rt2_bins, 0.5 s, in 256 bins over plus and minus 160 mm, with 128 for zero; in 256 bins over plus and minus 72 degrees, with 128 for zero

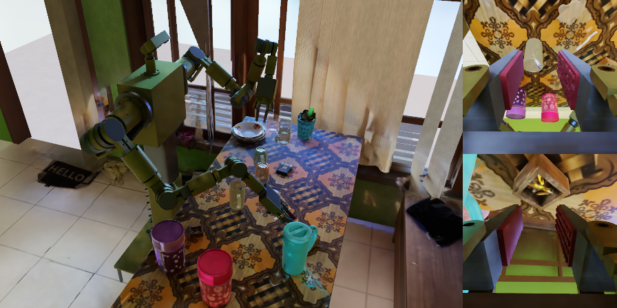R 722 -198 137, 63 19 -75, -29 96 0, 31. L 452 217 357, -1 -50 -86, 100 -1 0, 31. Camera 909 -1476 1345, -28 78 -56, 94 34 0

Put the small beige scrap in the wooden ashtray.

1 128 128 128 128 128 128 161 128 128 128 128 128 128 157
